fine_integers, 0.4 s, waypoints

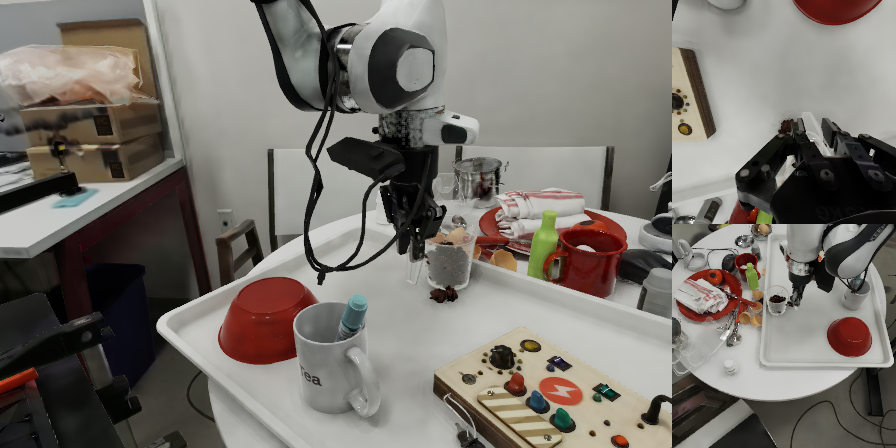R 630 44 87, -1 1 -100, 23 97 0, 25. Camera 159 -364 396, 58 72 -39, 76 -65 -6
63031,4367,8675,-3686,-31092,-83,2489

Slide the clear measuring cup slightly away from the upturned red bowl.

63925,6456,8477,-7830,-30446,19,3
